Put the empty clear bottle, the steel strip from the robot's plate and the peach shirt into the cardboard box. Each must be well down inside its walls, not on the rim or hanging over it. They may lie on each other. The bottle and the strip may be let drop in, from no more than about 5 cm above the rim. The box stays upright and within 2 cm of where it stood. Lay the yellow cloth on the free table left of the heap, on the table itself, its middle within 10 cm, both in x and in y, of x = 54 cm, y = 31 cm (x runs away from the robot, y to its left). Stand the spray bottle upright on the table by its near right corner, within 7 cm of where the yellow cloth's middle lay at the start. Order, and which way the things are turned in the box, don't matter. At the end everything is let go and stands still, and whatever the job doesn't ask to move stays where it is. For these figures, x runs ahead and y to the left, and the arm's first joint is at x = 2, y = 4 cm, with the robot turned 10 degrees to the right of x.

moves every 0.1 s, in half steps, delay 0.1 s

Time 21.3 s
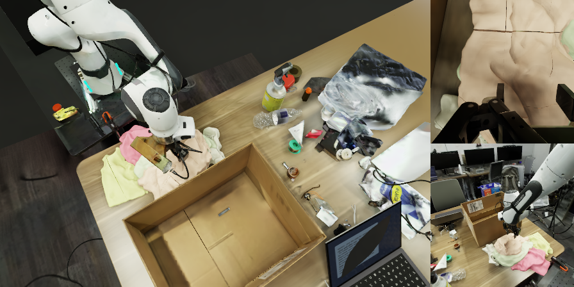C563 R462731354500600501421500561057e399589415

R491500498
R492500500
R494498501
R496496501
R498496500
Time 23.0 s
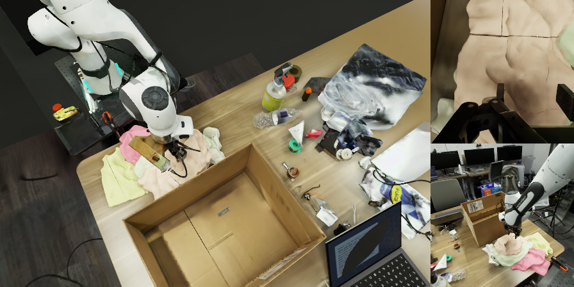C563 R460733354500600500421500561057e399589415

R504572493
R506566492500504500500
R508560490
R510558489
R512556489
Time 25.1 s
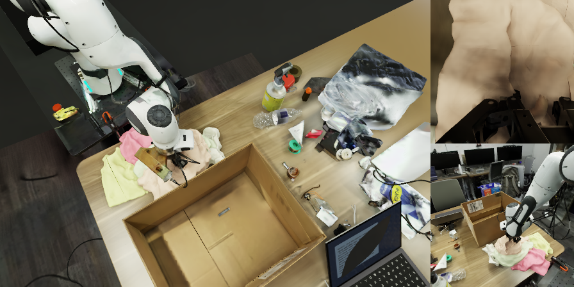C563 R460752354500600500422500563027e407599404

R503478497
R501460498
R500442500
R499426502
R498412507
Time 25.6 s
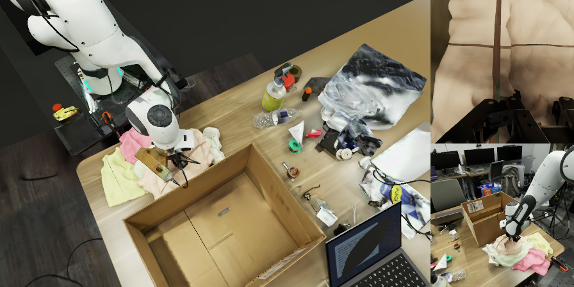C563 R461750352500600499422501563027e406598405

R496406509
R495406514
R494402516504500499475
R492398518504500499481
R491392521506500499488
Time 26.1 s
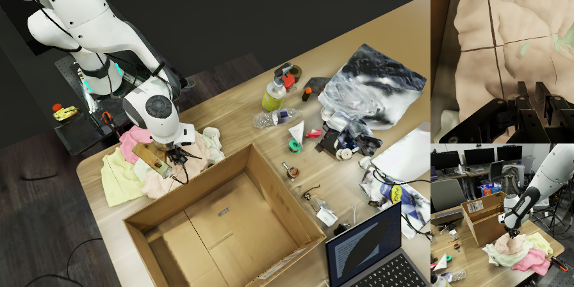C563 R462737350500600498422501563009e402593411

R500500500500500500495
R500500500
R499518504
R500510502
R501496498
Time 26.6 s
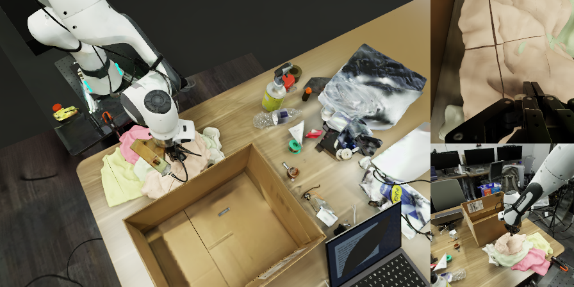C563 R461733350499600498422500563000e400590413

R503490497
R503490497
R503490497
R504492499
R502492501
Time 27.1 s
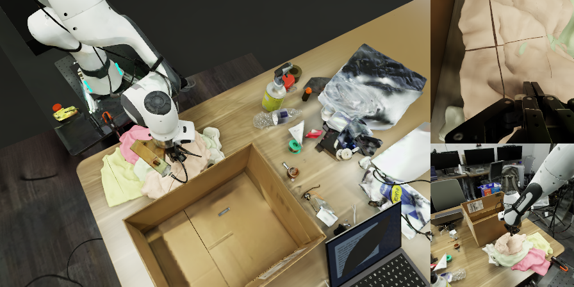C563 R461733350499600498422501563000e400591413

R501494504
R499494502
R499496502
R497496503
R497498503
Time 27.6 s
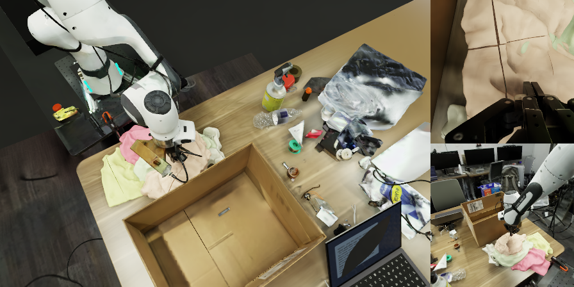C563 R462733350500600498422501563000e399591413

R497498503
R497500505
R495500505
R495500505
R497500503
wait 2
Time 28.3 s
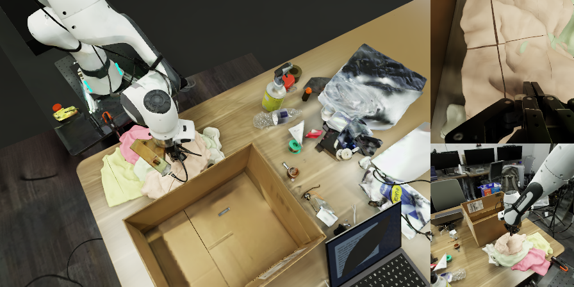C563 R462732350500600498422501563000e399590413

hold
R500500500500500500540
R500500500500500500540
R500500500500500500540
R500500500500500500540
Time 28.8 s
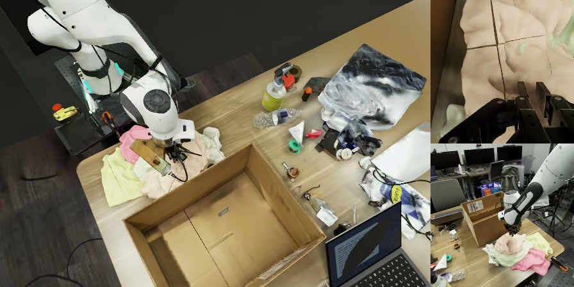C563 R462732350500600498422501563017e399590413

R500500500500500500534
R500500500500500500525
R500500500500500500516
R500500500500500500507
hold
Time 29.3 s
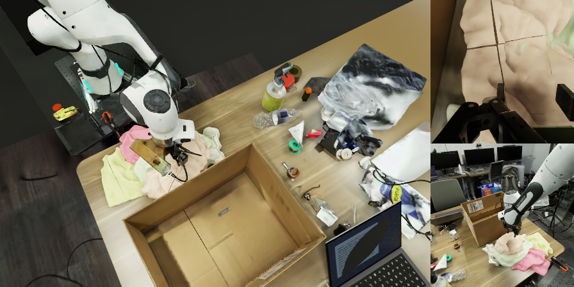C563 R462732350500600498422501563056e399590413

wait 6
R500524500502490500500
R502546500504478499500
R502560500504474499500
R507570496503476497500
R509570494503482497500
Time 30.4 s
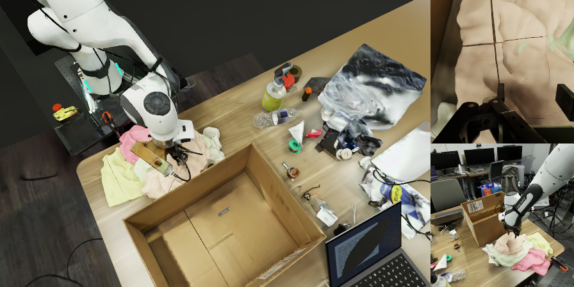C563 R461735351499600499418500558056e399591412

R511566493503488497500
R512560491501492498500
R516554488500494498500
R517542485
R515540484
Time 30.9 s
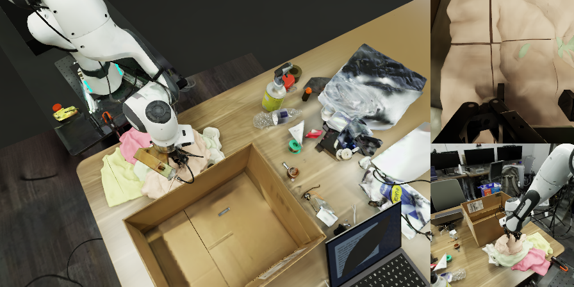C563 R460745352499600500415499552056e402595406

R515538484
R512538483
R512534483
R510534483
R510534483
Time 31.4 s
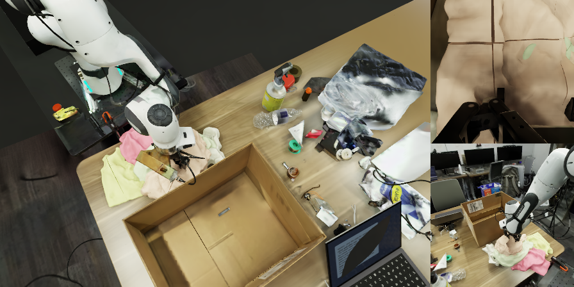C563 R461749352500600500414500551056e404598404

R510536483
R510534483
R510530483500502498460
R510524483500502498460
R510520483500502498460
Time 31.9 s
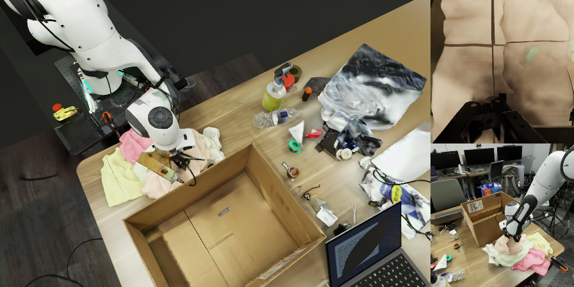C563 R461751352500600501414500551048e405599402

R510518483498502499460
R509518485500502500467
R507516488500502500470
R506514490500500500471
R504508493498500500473
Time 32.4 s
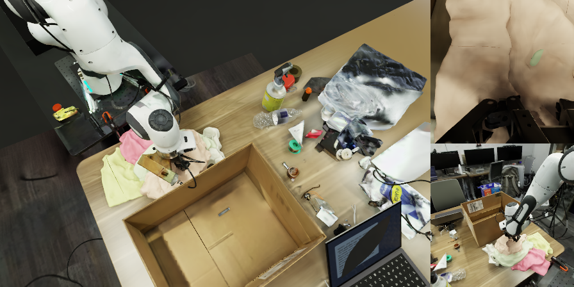C563 R462753351501600500414500551028e406600401

R501508498500500500473
R500508500500500500473
R500506502
R500506502
R500506502
R499506502
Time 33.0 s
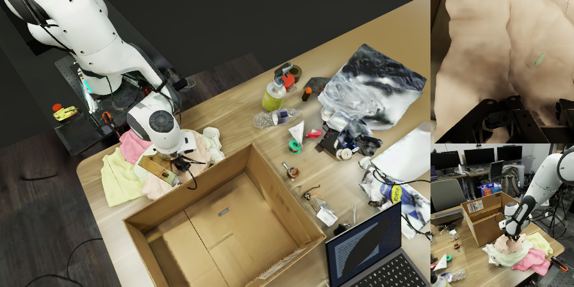C563 R462753350501600500414501551027e406601401

R499506502
R499506502
R499506502
R499506502
R499506502
R499506502
R499506504
R497506505
R497506505
R497506505
R497506505
R497506505
R497506505
R497506505
R497506505
R497506505
R497506505
R497506505
R497506505
R497506505
R497506505
R497506505
R495506505
R495506505
R495506505
R495506505
R495506505
R495506505
R495506505
R495506505
R495506505
R495506505
R495506505
R495490505
R496476507
R496462507
R494446508
R494434508
R493422512
R491414515
R488410517
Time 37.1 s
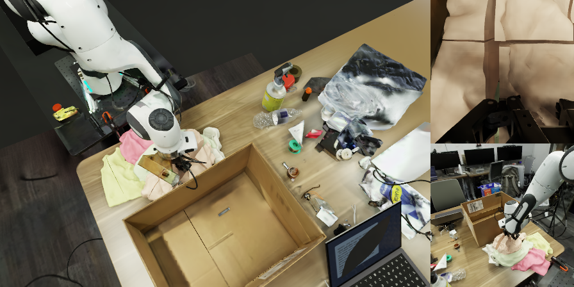C563 R463749348502600498414502551027e405599402

R486410520
R485412522
R484404527
R484396527
R486384526
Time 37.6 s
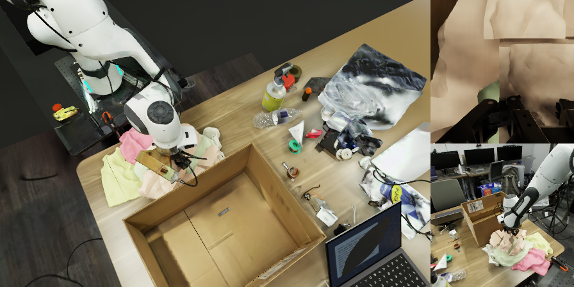C563 R464739347501600498415501552027e401594407

R485374524
R484370527
R482370527
R482372529
R482374529504496501490
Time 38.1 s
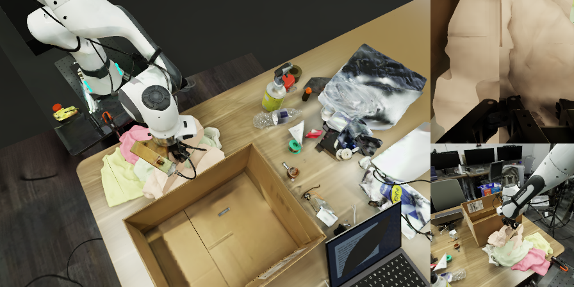C563 R464724347501600498415502553027e396589415

R484376529504496501490
R486378528506496500490
R486380528506496499490
R486380528506496499490
R486408528506496499490
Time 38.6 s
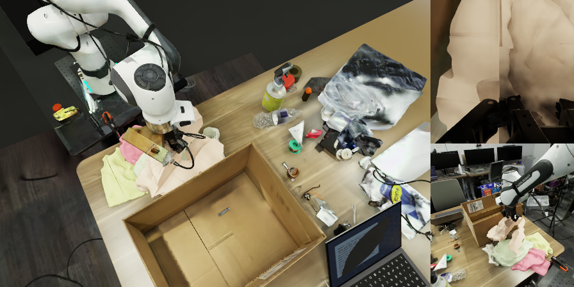C563 R463704347500600497415502553027e391584424

R488436528506496499490
R489460530506496500490
R489474530508494500490
R491478529508494500490
R492476527506496499490
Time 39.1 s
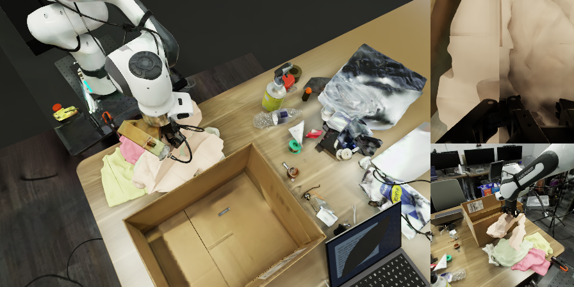C563 R463697347500600497415502553027e388582428

R493476522
R494480516
R492488510
R493498506
R495506503
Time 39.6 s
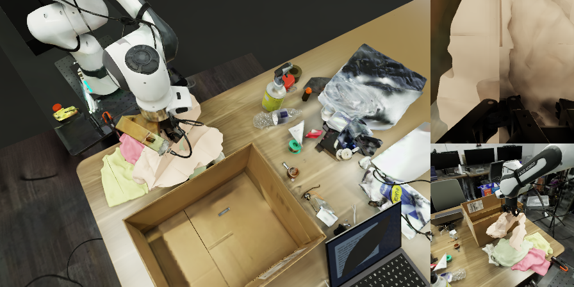C563 R463694350501600500414501551027e387582431

R497508503
R500506500
R501504498
R503500495
R505500495
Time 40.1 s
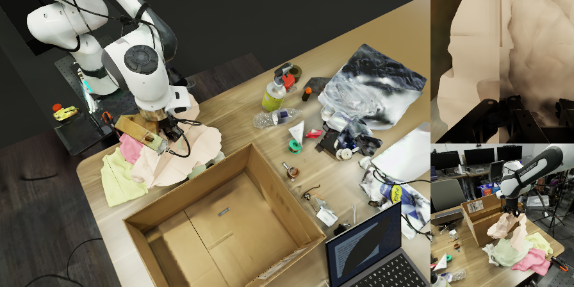C563 R461694351500600500414500551027e387581431

R505500495
R505500495
R505500497
R503500497
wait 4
R500474500500504502490
R500444500500506502490
R500418500502510501490
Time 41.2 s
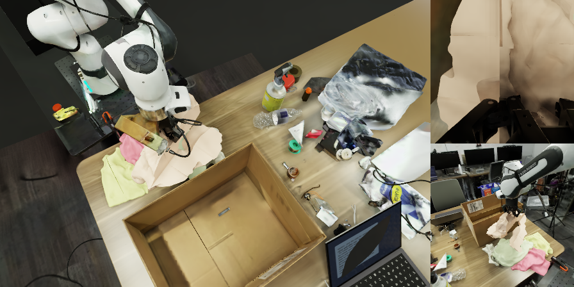C563 R462693350501600499414502551027e387581432

R499398502502512501490
R495390505503514503490
R493390506503516503490
R493394506503516503490
R493398506505516503490
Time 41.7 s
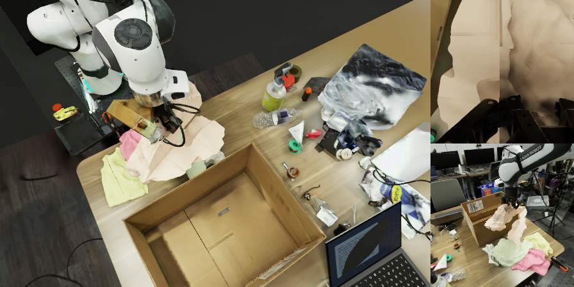C563 R463677350502600498417503556027e384580437

R494400501505516503490
R495400497505516503490
R501402485503518503490
R503404479502518501490
R508410467502518501490
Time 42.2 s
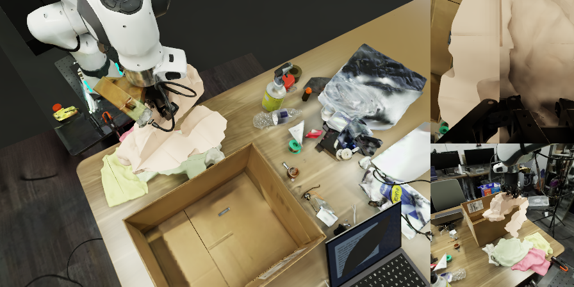C563 R464659349503600497422504563027e383580439

R514416455502518500490
R520430439500518500490
R525442426500518500490
R530460414498518500490
R532470405498516500490
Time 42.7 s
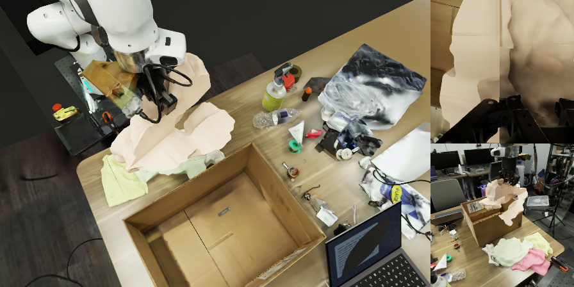C563 R467644342507600494428509569027e384580436

R531484400496516501490
R532490395494514501490
R531496393494514501490
R535500392492514500490
R537502390491514498490
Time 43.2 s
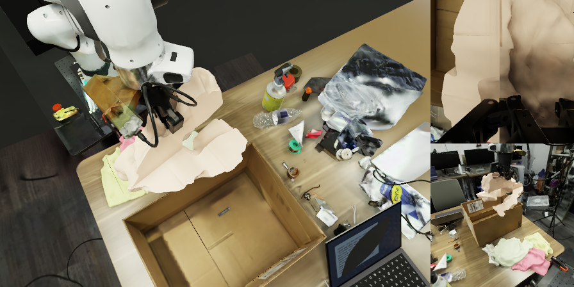C563 R474640327511599490434514573027e390584424

R538504388489514499490
R540504387489514499490
R540504387489514499490
R542506387489514497490
R542510387487514497490
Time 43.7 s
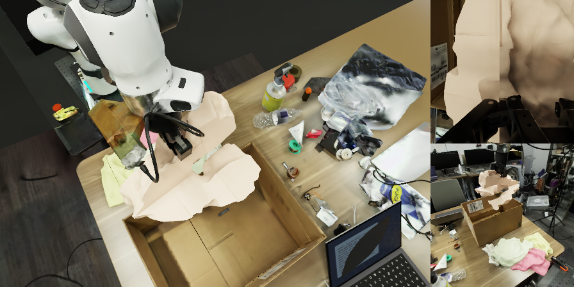C563 R481640311514598485439521576027e396590413

R542518389487514497490
R543526390489512499490
R542538395489512499490
R540548397490512500490
R535562407490512500490
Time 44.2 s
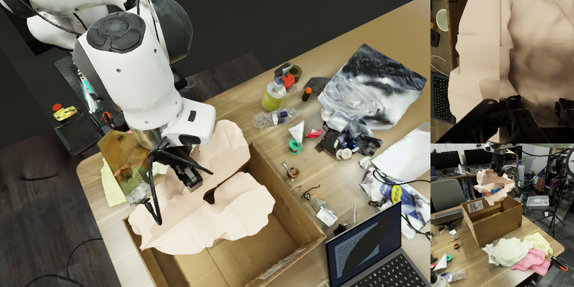C563 R488643295518596479444528578027e402599402

R531572416492512502490
R526584430492512502490
R518590440493510504490
R511594454495508505490
R506596466496508507490
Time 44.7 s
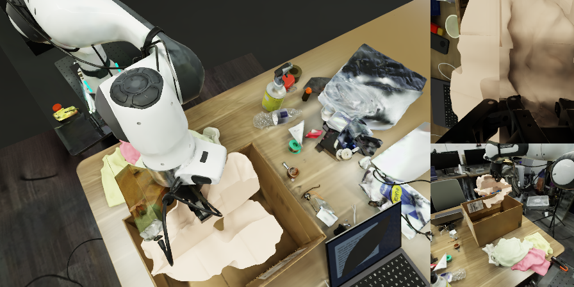C563 R493656283520595476447531579027e407608394

R500598475498506507490
R496602484498506509490
R491606490498506509490
R486606493499506511490
R484606496499504511490
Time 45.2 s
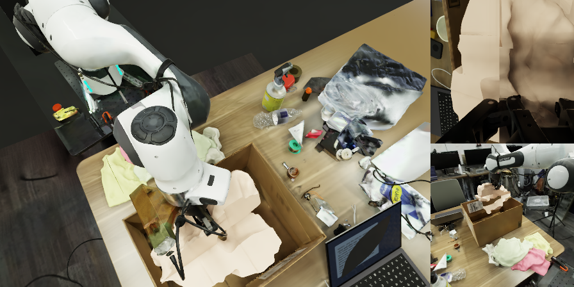C563 R495673280520595477448530580027e409613390

R484606496500504508490
R484606496500504508490
R483608496500504508490
R484608496498504509490
R484608496498504509490
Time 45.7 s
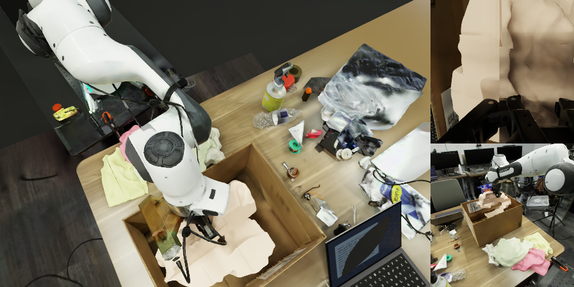C563 R495689281519596478448528580027e409615388

R486608495498504509490
R486606495500504508490
R486606495500504508490
R486606495500504508490
R486580495498502509490
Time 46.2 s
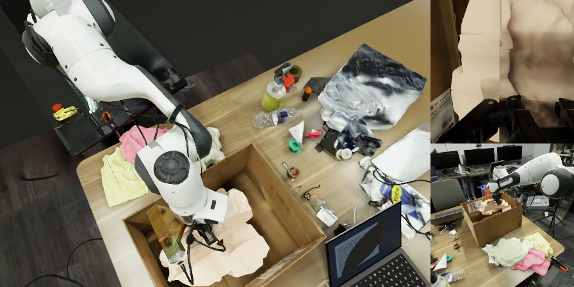C563 R495709281517596480448526581027e411621385

R488572495498502509490
R488564495498502509490
R488560495498504507490
R490552492498504507490
R490548492498502507490e518522498
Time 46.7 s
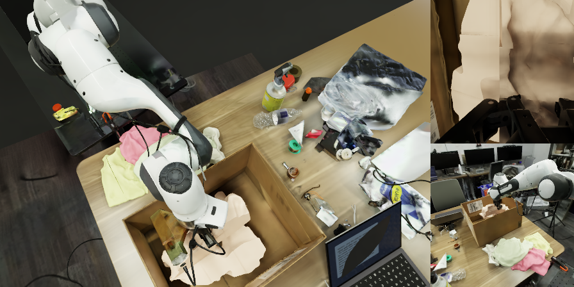C563 R494720281516597481448525582027e412626383

R490544492496502507490e516522500
R492538494498502507490
R497536497500502506490
R498534499
R499534496
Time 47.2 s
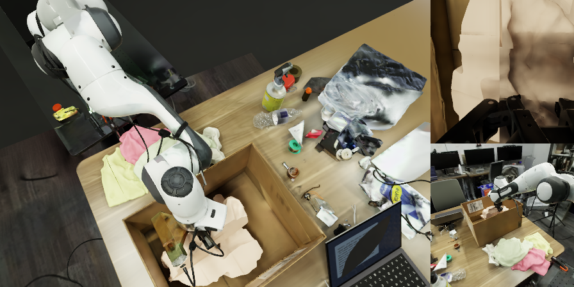C563 R493725281515597481448524582027e413628382

R499534496
R500528494
R500524494497502505534
R500518494497502505534
R500514494497502505534
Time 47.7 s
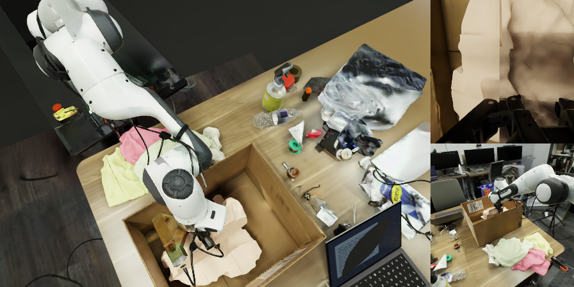C563 R493728281515597481448524582031e413629382

R501514496499502504524
R499516496499502504515
R500518498499502504506
R498514500
R498510500
